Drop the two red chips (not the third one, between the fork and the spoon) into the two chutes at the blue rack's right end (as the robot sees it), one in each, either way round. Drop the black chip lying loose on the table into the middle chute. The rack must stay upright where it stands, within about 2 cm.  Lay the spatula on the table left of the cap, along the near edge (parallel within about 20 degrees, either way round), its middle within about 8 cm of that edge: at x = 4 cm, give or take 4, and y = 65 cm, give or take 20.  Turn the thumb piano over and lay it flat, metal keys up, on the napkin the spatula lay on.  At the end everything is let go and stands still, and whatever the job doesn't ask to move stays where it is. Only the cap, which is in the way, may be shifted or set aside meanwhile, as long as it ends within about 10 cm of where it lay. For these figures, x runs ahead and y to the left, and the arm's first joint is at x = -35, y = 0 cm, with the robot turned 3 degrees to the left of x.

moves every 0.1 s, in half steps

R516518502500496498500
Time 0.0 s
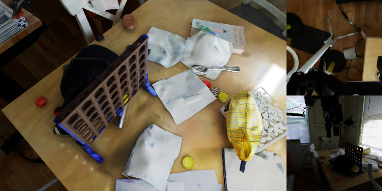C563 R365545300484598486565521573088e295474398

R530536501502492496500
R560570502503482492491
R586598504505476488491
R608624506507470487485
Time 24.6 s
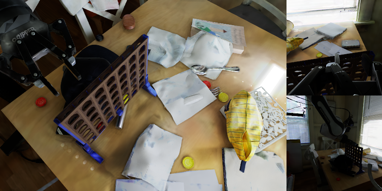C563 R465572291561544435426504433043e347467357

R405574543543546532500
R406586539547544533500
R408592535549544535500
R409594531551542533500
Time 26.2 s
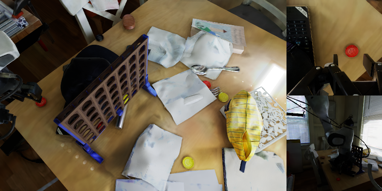C563 R418622308504599513401503511048e354471349

R472574539523504506500
R487550535518500506500
R497532530512500503500
R498520524510500503500
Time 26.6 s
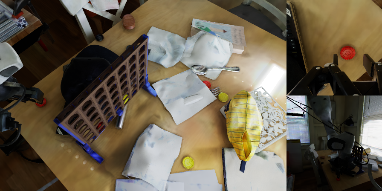C563 R416628311503598518401501512048e358474346

R496516520510500503500
R494516520510500503500
R492518519510500503500
R492516519508500505500
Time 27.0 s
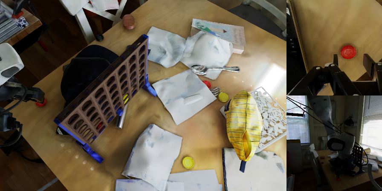C563 R416629312503598520401501512048e359474346

R492512515508500505500
R497504510
R502500504
hold
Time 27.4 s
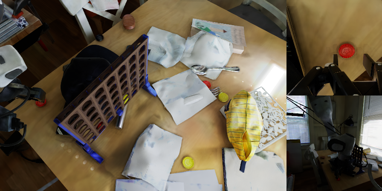C563 R415630313502597522401499512048e360475345

hold
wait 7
R498514498
R500528496
R501536494
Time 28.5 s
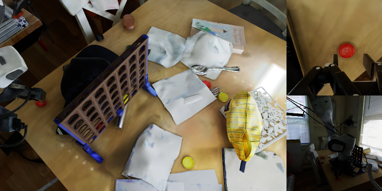C563 R415631314501597523401498512048e361475345

R503538492
R507534491
R509530491494500497500
R511520491494500495500
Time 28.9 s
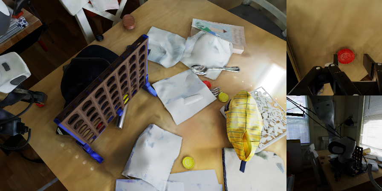C563 R414635313500597524401497512048e363477343

R511514493494498495500
R511508493494498495500
R511506493494500497500
R511504493494500497460
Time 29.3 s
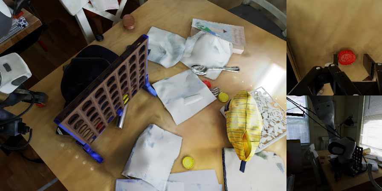C563 R415636313501597524401498512047e364478343

R509504493494500497460
R507504495496500498460
R502502496498500500464
R500502498498500500472
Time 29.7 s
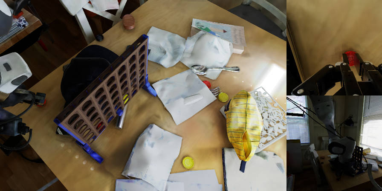C563 R416635312502597522401500512013e364478343

R498504502500500500482
R498480502498500502492
R498454500
R513422491486494503500
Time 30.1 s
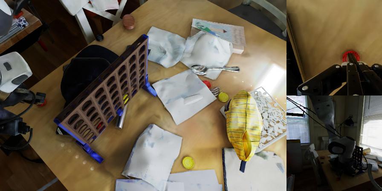C563 R417634312502598521401500511000e363477344

R524394482476488504500
R543378474459480504500
R553374469447474505500
R560380466440472502500
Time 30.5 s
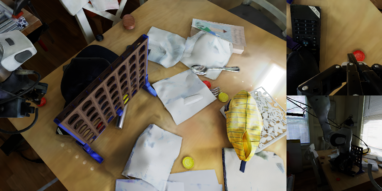C563 R425620306499600500400499498000e357472350

R564386462434472496500
R562392458435472490500
R561394456435472486500
R561394454436472480500
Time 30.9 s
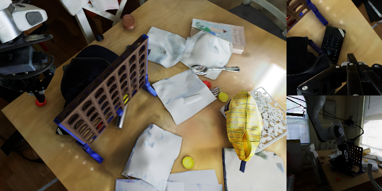C563 R436605300506594467402499479000e351469355

R561392452438470476500
R563392452440468472500
R563390452441468470500
R563388452443466466500
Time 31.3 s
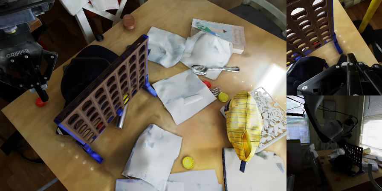C563 R446592294526577442409501460000e348467356

R565386452445464465500
R565382452447462465500
R567378450449460463500
R565384450453460463500
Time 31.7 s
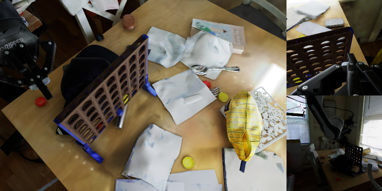C563 R456578288551555434421500439000e346467356

R565390450457460464500
R552424457469472471500
R542456464480482478500
R531480471489492485500
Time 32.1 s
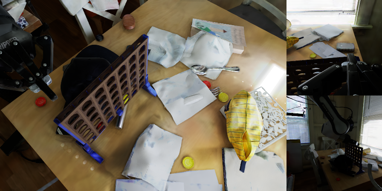C563 R462570284566540437432498427000e346467356

R525492474495498487500
R520490478497500490500
R516484481497500490500
R514478483497500490500
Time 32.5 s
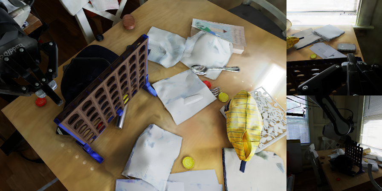C563 R464572283567539437432498427000e349468355

R512476485497500490500
R510474485497500490500
R510476485497500490500
R507480489497500492500
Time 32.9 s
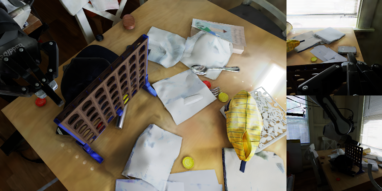C563 R465570282568537437432499427000e349468355

R503486492499500494500
R500492496
hold
hold
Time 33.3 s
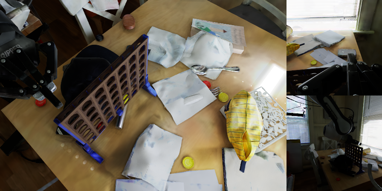C563 R465569280569535436432500427000e349468355

R500498504
R500498504
hold
hold
